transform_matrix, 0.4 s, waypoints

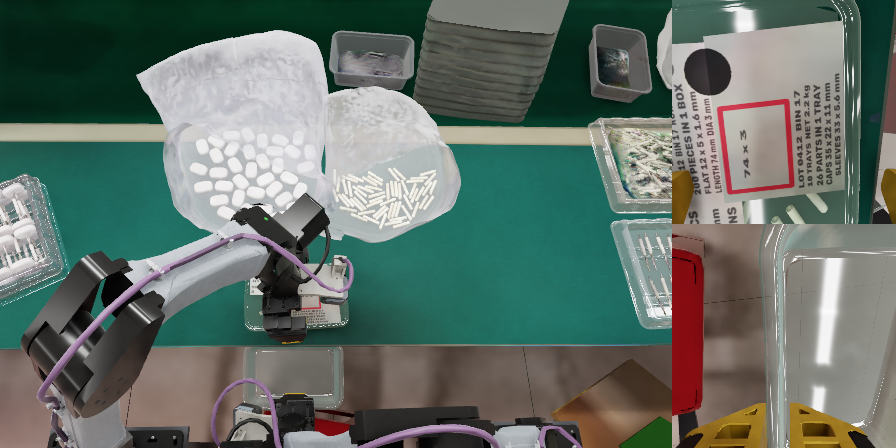R 73 43 -70, 49 1 -87, 87 0 49, 7. L 231 38 28, -16 -21 -96, -99 1 16, 93. Camera 8 4 869, 40 -4 -91, -1 -100 3
right matrix: -0.004 0.869 0.494 0.073 1.000 -0.003 0.013 0.043 0.013 0.494 -0.869 -0.070; gripper: 0.007
left matrix: 0.026 -0.987 -0.159 0.231 -0.978 0.008 -0.210 0.038 0.208 0.161 -0.965 0.028; gripper: 0.093

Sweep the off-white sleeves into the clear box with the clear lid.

right gripper: 0.000
left matrix: 0.015 -0.995 -0.102 0.271 -0.964 0.013 -0.266 0.033 0.266 0.102 -0.959 0.030
